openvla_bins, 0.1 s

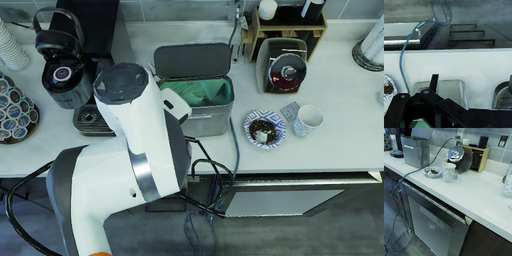R -75 72 677, 4 37 93, -100 -1 5, 88. Camera 992, 0 -45 -89

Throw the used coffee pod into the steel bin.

114 107 137 141 123 124 255
